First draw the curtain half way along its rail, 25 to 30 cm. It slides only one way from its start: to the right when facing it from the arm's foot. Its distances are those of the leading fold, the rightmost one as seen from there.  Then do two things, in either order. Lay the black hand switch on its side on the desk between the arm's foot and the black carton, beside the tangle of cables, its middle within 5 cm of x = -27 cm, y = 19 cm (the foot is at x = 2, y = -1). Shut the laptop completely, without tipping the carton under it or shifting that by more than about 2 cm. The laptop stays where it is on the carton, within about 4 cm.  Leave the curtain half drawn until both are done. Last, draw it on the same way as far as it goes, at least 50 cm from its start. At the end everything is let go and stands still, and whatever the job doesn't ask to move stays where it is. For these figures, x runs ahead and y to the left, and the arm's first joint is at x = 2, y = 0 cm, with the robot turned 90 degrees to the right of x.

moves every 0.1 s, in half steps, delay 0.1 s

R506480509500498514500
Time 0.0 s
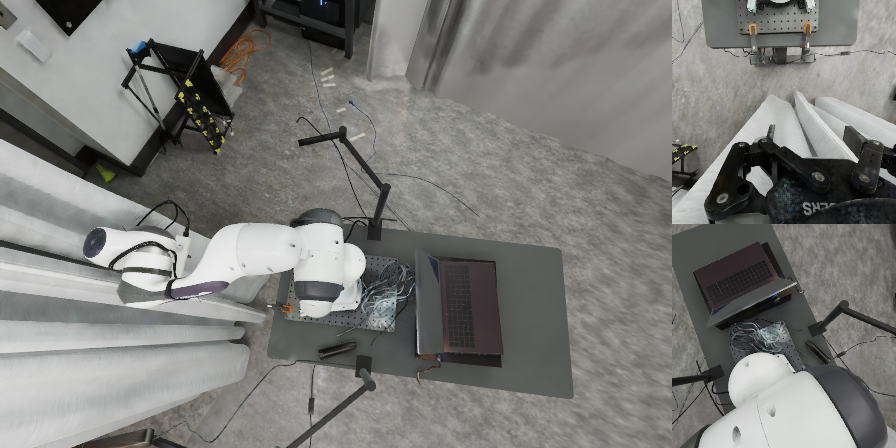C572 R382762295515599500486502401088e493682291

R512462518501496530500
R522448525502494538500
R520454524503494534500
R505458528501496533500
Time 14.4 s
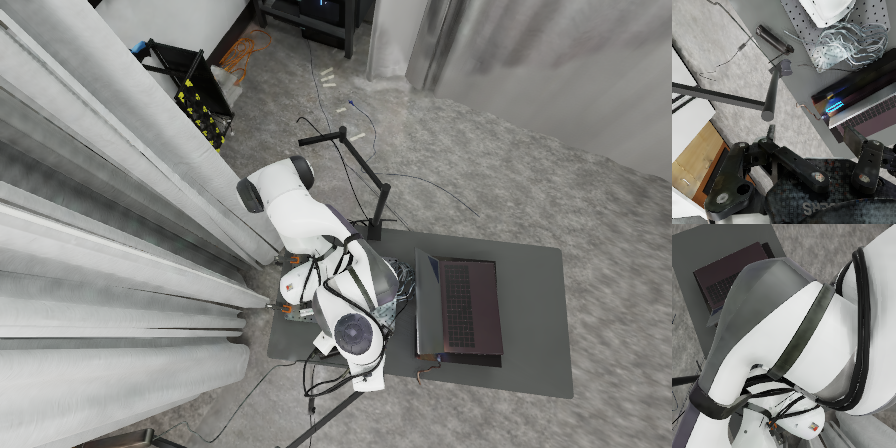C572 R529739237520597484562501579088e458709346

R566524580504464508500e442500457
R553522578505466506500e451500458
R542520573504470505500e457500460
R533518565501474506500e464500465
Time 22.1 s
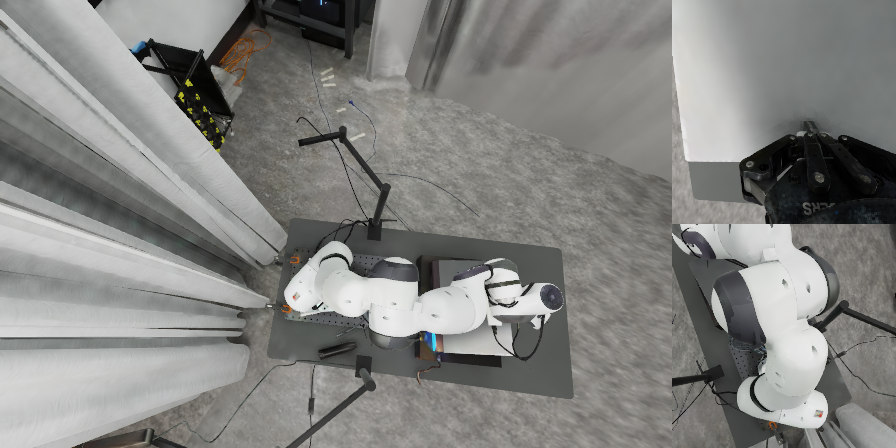C572 R646814274501600499502500600000e535702267

R500506500
R501512498
R503518500
R503522500
R503520500499500502500
R503518500
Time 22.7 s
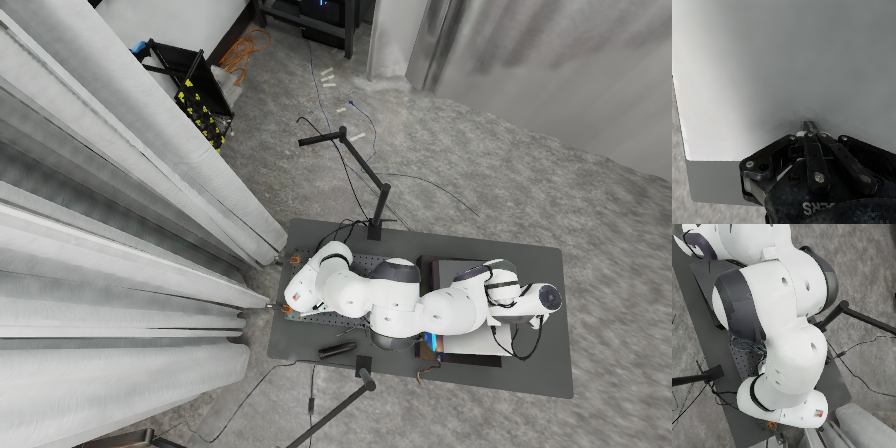C572 R647817274501600499502501600000e536703266

R501518498
R500518500
R500520500
R500520500e508514486
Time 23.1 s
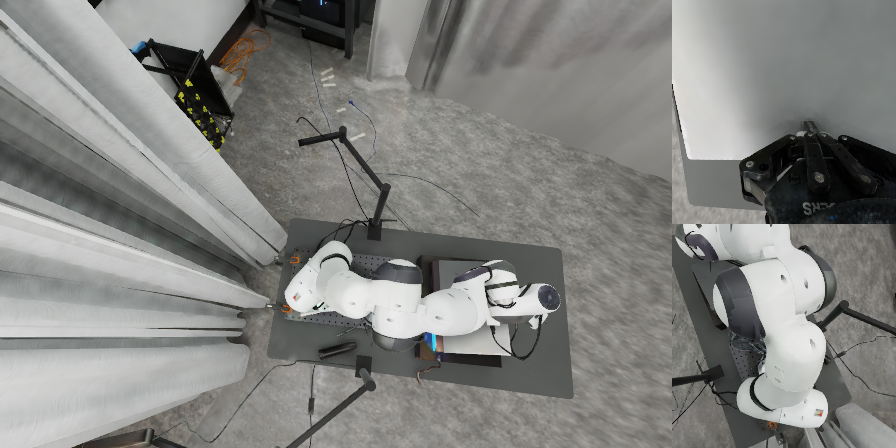C572 R647819274500600499502501600000e537704266

R500518500e506514485
R500522500
R500500500
hold
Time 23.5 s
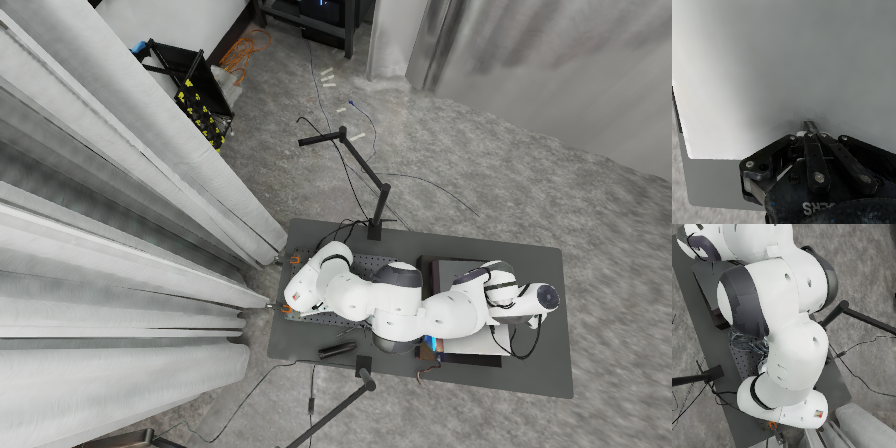C572 R647820274500600499502501600000e537705265

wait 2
R488460499498500499500
R477418498496500499500
R447396495490500498540
R429412497488498496540
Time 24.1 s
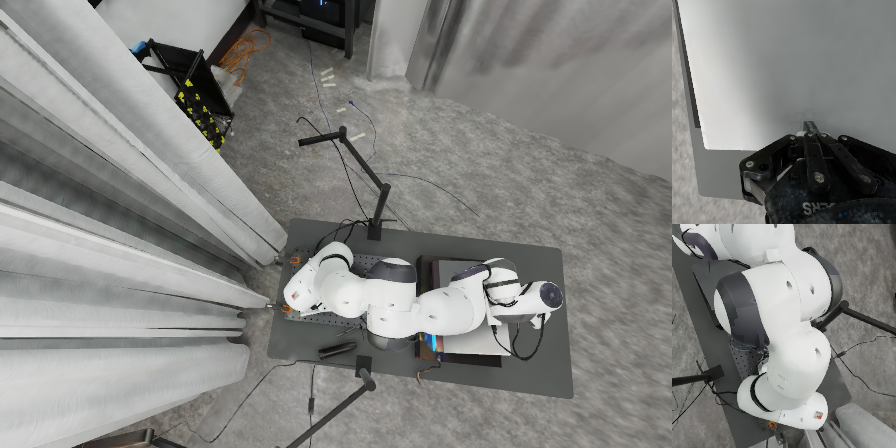C572 R644809273501600496502504600002e532700268

R416442495486498495540
R414448491486500492540
R432462496487500494540
R452478498491498496532
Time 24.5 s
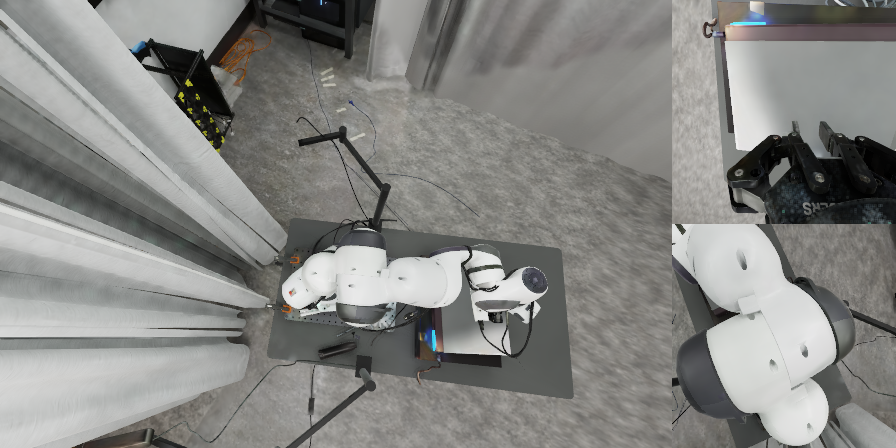C572 R628795271505599485502514599037e515687282

R474492499497498498523
R480492493498500499513
R480490498497500498500
R483492503
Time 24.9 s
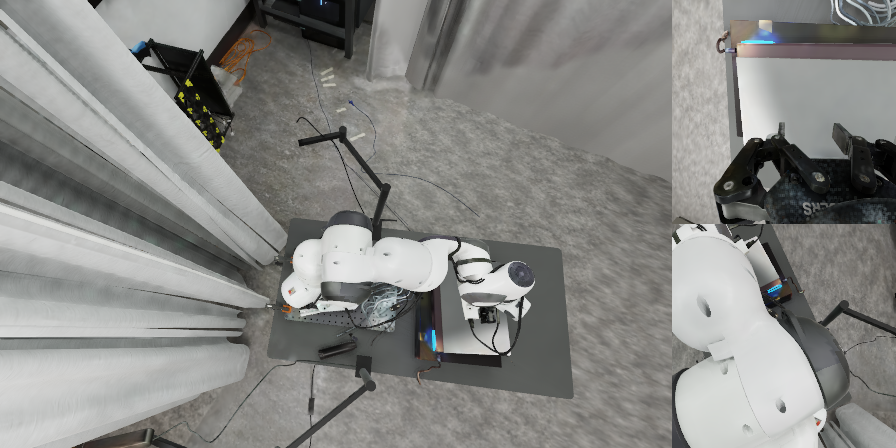C572 R622793271506598482502518598065e507684291

R486494500497500498500
R487494498
R487492498497500498500
R488492499
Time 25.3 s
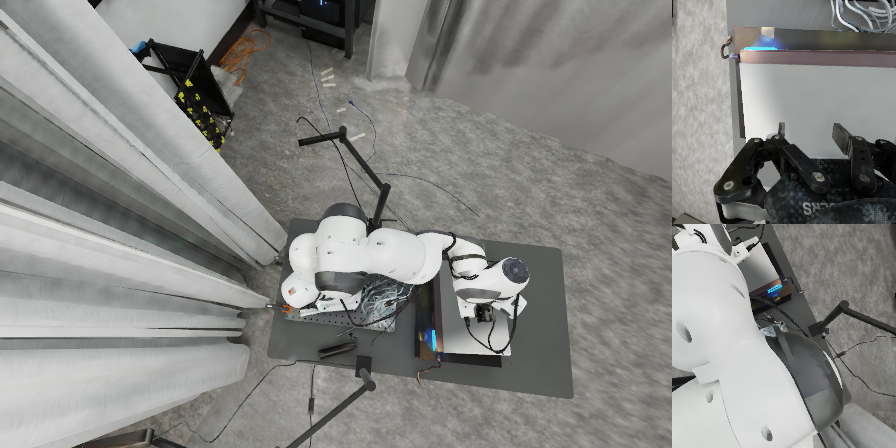C572 R619792271507598480502520598065e504683295

R493496500
hold
hold
hold
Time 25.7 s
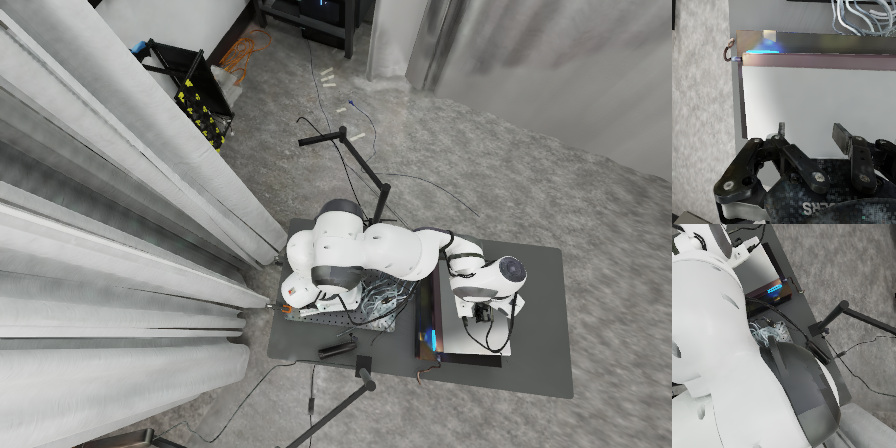C572 R618791270507598479502521598065e502683297

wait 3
R481512485497500505500e498500499
R429548445490502518500e495500497
R355588396481506533500e492498494
R292612371478508546500e487498491
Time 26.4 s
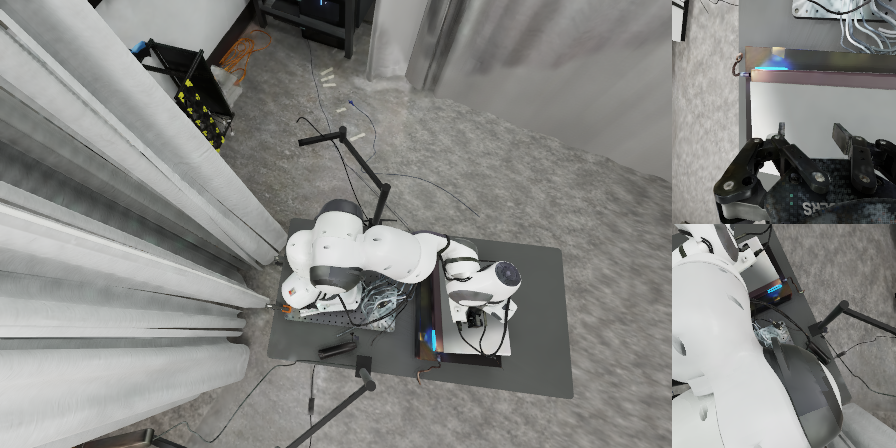C572 R607798263497597475501525597065e501683297

R250610379478506553500e482498490
R231594402481502555500e480496491
R235574432485500553500e479496492
R266554461491498545500e480498493
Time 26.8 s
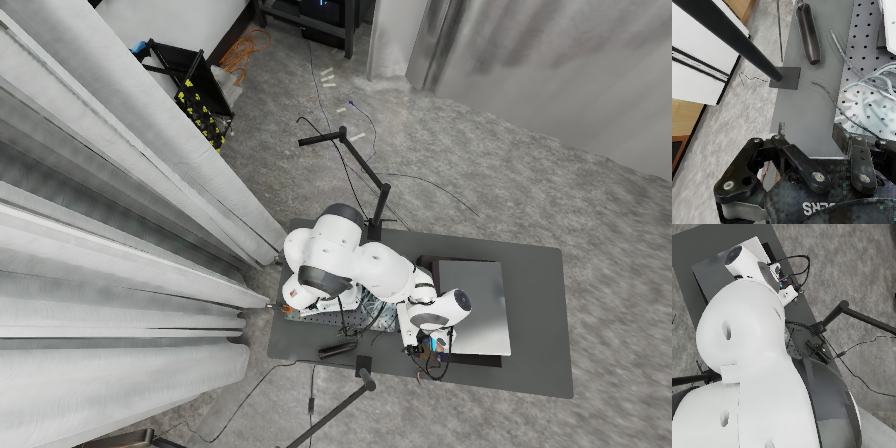C572 R552820240459584463491536593065e498682295

R323534484496496534500e483498493
R397516494496496519500e488498496
R466502496497498508500e496500499
R501498496
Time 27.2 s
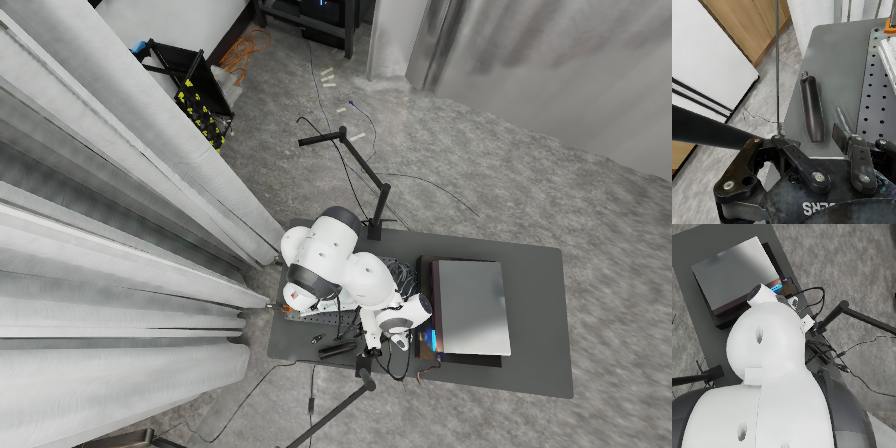C572 R520827237443572460482536591065e495682294

R505496496
hold
hold
hold
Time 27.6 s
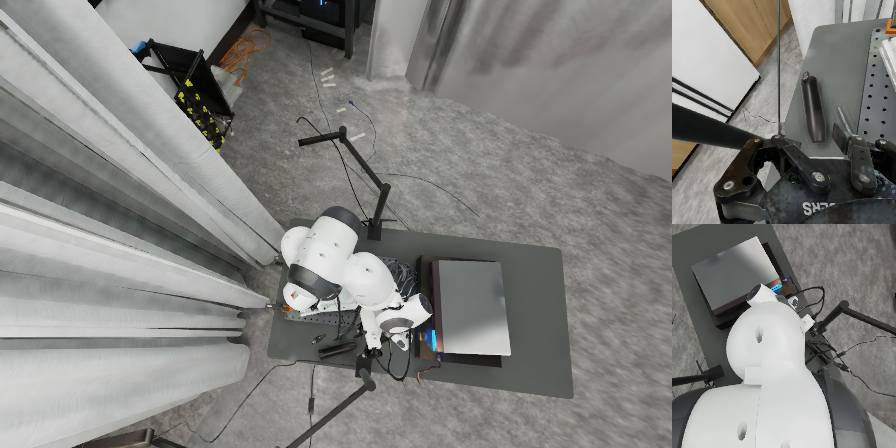C572 R520827237443572460481536591065e495682294

hold
hold
hold
R495524497502498494500
R491548491505496489500
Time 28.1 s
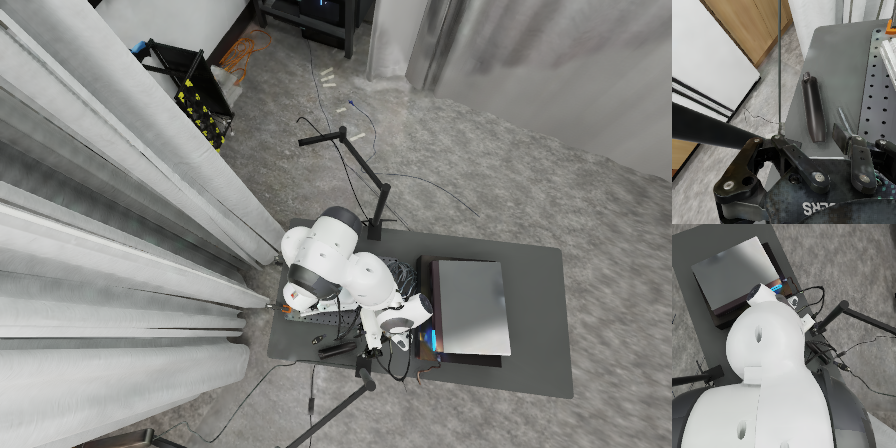C572 R520827236443572460481536591065e496682293

R485566490509494484500
R488562489510492482500
R489556492512490479500
R482556495514488476500
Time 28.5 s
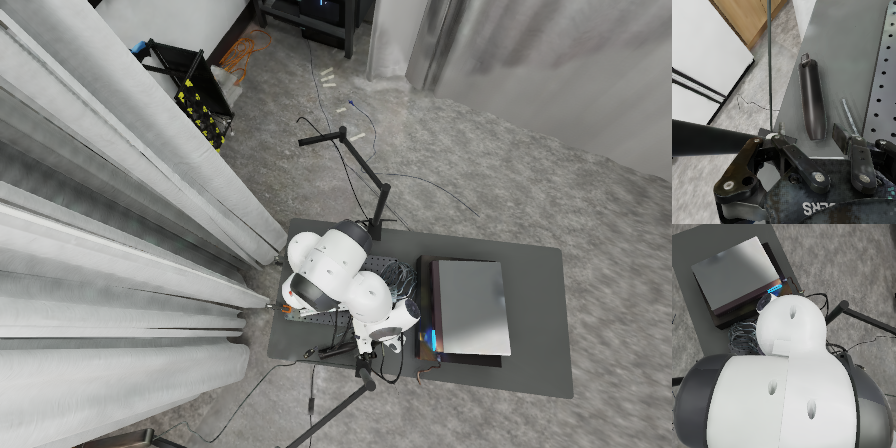C572 R518839235453580463481532593065e499683285

R479550495517488473500
R480542498520486472500
R477528501520486472500
R473522503520486472500
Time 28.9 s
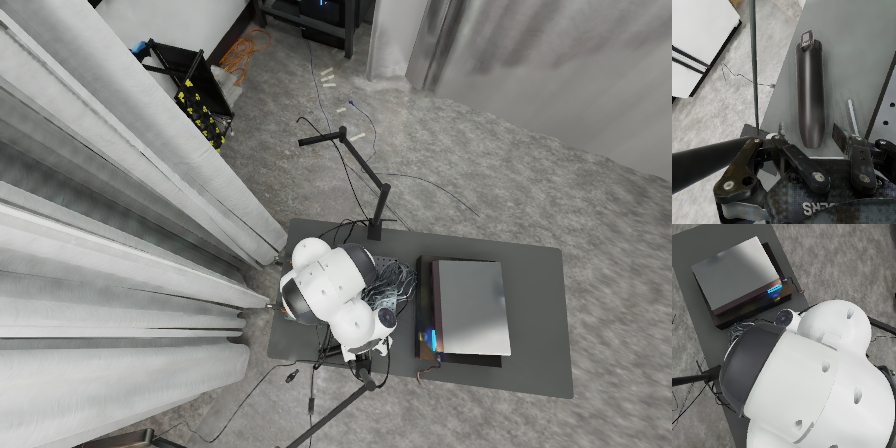C572 R514849235473592471477524594065e497684275

R476520500514490480500
R479522495508494489500
R492518497503496495500
R496512499
